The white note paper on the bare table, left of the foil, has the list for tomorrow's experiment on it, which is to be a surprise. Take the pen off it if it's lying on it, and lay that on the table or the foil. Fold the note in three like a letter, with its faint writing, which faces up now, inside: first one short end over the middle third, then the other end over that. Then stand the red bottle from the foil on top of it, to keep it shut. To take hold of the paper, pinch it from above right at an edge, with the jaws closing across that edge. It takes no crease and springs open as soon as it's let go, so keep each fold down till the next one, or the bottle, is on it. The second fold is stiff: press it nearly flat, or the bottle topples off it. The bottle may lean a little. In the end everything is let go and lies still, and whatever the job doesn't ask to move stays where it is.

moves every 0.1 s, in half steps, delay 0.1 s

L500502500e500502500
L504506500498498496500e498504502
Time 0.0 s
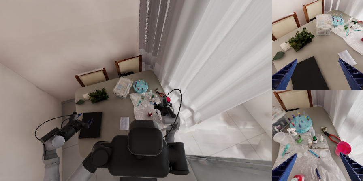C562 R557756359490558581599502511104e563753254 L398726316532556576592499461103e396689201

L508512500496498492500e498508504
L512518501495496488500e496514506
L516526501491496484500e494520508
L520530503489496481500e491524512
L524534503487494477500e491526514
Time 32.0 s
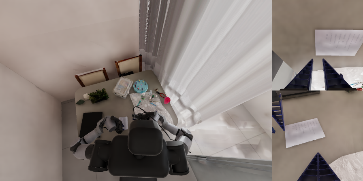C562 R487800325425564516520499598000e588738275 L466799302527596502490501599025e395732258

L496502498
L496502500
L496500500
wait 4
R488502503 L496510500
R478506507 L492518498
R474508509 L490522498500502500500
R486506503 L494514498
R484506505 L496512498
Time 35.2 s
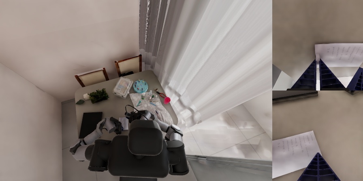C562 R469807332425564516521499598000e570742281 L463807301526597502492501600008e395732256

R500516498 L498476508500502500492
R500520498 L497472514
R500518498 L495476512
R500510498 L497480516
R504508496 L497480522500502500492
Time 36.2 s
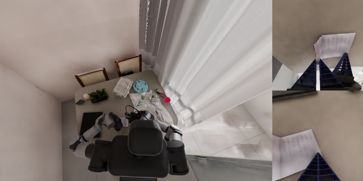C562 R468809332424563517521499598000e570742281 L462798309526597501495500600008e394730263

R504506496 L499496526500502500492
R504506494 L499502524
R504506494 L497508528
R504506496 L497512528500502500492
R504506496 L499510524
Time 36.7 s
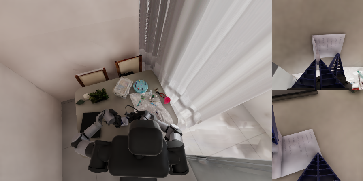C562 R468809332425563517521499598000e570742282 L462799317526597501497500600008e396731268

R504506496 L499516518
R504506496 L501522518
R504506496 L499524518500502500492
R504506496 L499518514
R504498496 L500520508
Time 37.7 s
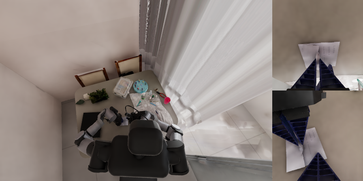C562 R470807330426565516521501598000e572742282 L462808321527596500498500600008e400733271

R490474490 L500508500
R489484481
R489490475
R491490474
R491490480
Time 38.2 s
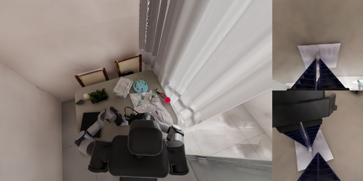C562 R468805325426565516521500598000e574742280 L462809322526596500498500600008e400734271

R491494482
R491494484
R491494482
R489494485
R489494485
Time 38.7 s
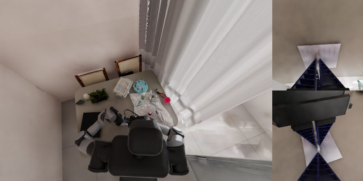C562 R468806320426565516521500598000e574744276 L462809322526596500498500600008e400734271

R491494488
R490494490
R492492494
R492494498
R494498500
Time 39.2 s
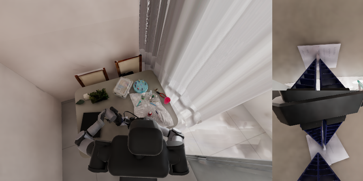C562 R467806317426565516521500598000e574745274 L462809322526596500498500600008e400734271

R494500500
R492500502
R492498502
R494498504
R494498504
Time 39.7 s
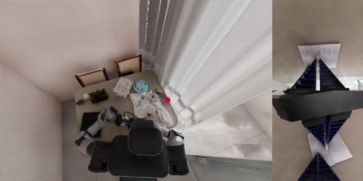C562 R467809316426565516521500598000e573745273 L462809322526596500498500600008e400734271

R494498502
R492498502
R494500502
R494502502
R496502502
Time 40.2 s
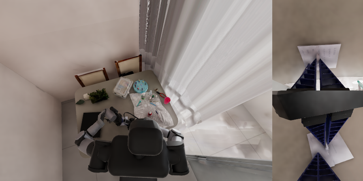C562 R466809316425564516521499598000e573746273 L461809322526597500498500600008e400734271

R498506502
R500508502
R500506500
R502506500
R502506500
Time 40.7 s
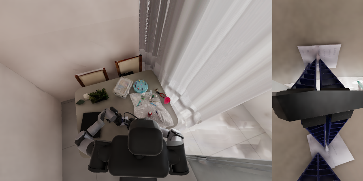C562 R465809316424563516521499598000e573746273 L461809322526597500498500600008e400734271

R502506500
R502506500
R502506500
R502506500
R502506500
R502504500
R502504500
R502506500
R502506500
R502504500
R502504500 L500498500500502500518
R504506500 L500498500500502500518
R504506500 L500496500500500502514
R502504500 L496494502
R502504500 L496490506
R502504500 L491490512
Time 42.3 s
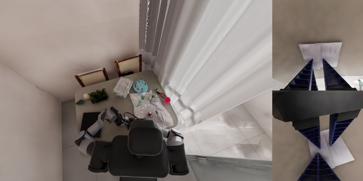C562 R465809316424563516521499598000e573746273 L462809321526597500499501600025e400733271

R502504500 L485490521500498500500
R502504500 L481494527
R502504500 L479496531502496502500
R502506500 L479496531
R502504500 L481496529500496500500
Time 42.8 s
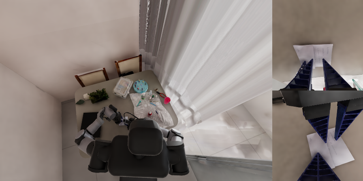C562 R465809316424563516521499598000e573746273 L459807326526596500498501600025e400732274

R504504500 L481502529
R504504500 L481508529
R504504500 L483508527502496502500
R504504498 L489504520
R504504498 L493506512
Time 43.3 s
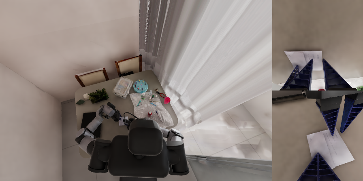C562 R465809316424563516521499598000e573746273 L455809332526597501495501600025e401732276

R504504500 L496510508
R504506500 L498506506500500500475
R504506500 L498502504500500500475
R504504500 L500500502500500500488
R504504498 L498500502500500500492
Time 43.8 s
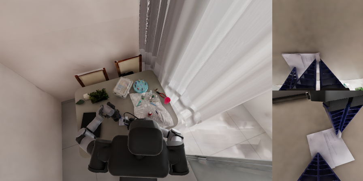C562 R465809316424563516521499598000e573746273 L455810333526597501495501600008e401732276

R504504500 L498500502500500500492
R504504500 L500500502500500500492
R504504498 L500492502
R504504500 L500484504
R504504500 L500474500
R504506500 L498470498
R504506500 L498472496
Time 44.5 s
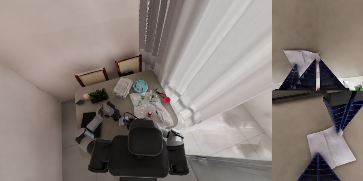C562 R465809316424563517521499598000e573746273 L455806332526597501495501600008e400731276

R504504500 L498474490
R504504498 L499476484
R504504500 L499478482
R504504500 L499482482
R504504498 L499488482
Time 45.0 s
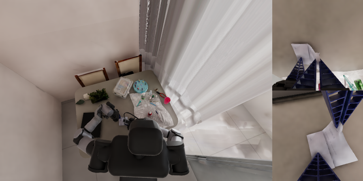C562 R465809316424563517521499598000e573746273 L455800329526596501495501600008e398729275

R504504500 L499492482
R504504500 L499492484
R504506500 L499492486
R504506500 L498496492
R504504500 L498498492
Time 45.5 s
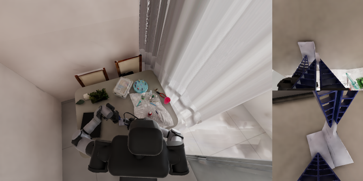C562 R465809316424563516521499598000e573746273 L456798325526596501495501600008e396728272

R504504498 L498500490
R504504500 L498500490
R504504500 L498500492
R504504500 L498498492
R504504500 L498498492
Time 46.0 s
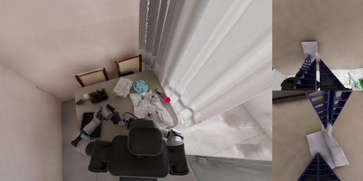C562 R465809316424563517521499598000e573746273 L456798323526596500495501600008e395728271

R504504500 L498498494
R504504500 L498500496
R504504500 L498500496
R504504500 L498498496
R504504500 L498500494
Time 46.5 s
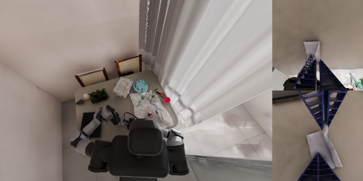C562 R465809316424563516521499598000e573746273 L456798321526596500495501600008e395728270

R504506500 L498500494
R504506500 L498500494
R504504500 L498500494
R504504500 L498502494
R504506500 L498500494
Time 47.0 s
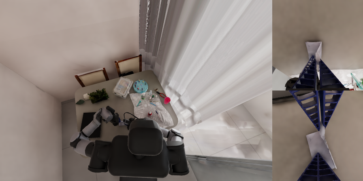C562 R465809316424563516521499598000e573746273 L456799319526596501495501600008e394728268

R504506500 L498500496
R504506500
R504506500
R504504500
R504504500
R504506500
R504506500
R504506500
R504506500
R504506500
R504504500
R504504500
R504506500
R504506500
R504506500
R504504500
R504504500
R504506500
R504506500
R504504500
R504504500
R504506500
R504506500
R504504500
R504504500
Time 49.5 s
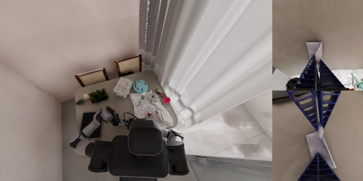C562 R465809316424563516521500598000e573746273 L456799319526597501495501600008e394728268

R504506500
R504506500
R504504500
R504504500
R504506500
R504506500
R504504500
R504504500
R504506500
R504506500
R504504500
R504504500
R504506500
R506502500 L500502498
R506498500 L500506496
R512498501 L500506494
R516500503 L500506494
R516500503 L500506492
R516498505 L498506492
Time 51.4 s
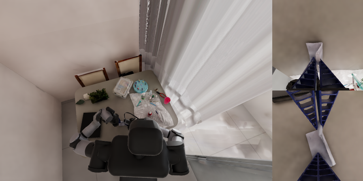C562 R467809315425564516520500598000e574745273 L456799318527596501495500600008e394728267

R514498505 L498506494
R512500507 L498506494
R512500507 L498506494
R512500507 L498506494
R514500507 L498506496
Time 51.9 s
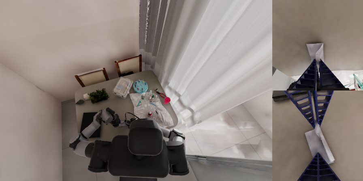C562 R469809315425564516520500598000e576745273 L456800317527596501495500600008e394728266

R514500507 L498506494
R514502507 L498506494
R512502507 L498508494
R510502506 L498506496
R512502507 L498506494
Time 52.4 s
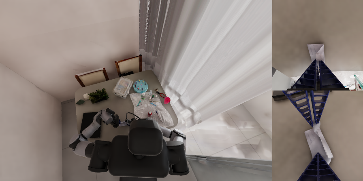C562 R470809315425564516520500598000e578744273 L456801316527596501494500600008e393729265

R514500507 L498508494
R514502507 L498510492
R514502507 L498510492
R516502509 L498510492
R514502509 L498508496
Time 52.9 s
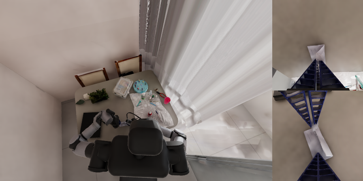C562 R471808315424563515520500598000e579744272 L456802315527596501494500600008e393729264

R512504509 L496504498
R510504508 L496504498
R510504508 L496504498
R510504508 L496504498
R510504508 L498504500
R510504508
R510504508
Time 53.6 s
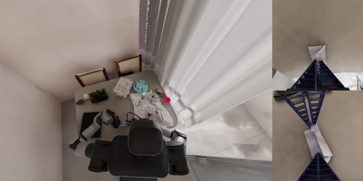C562 R472808315424563515520500598000e579744272 L456803315527596501495501600008e394729264

R510504506
R510504506
R510504506
R510504506
R508504506
R508504506
R508504506
R508504506
R504496502 L500500498
R502488498 L500500496500498500492
R504484496 L500500494
R506480494 L502500492500496500492
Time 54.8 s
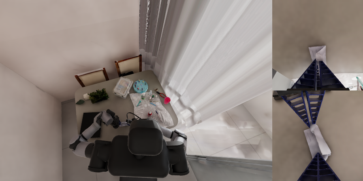C562 R474807314426565516521500598000e580744272 L456803314526597501494500600008e394729263

R510478498 L502500492
R508474502 L504500492
R510478502 L506500492
R508478502 L506498494500498498492
R506480504 L506498494
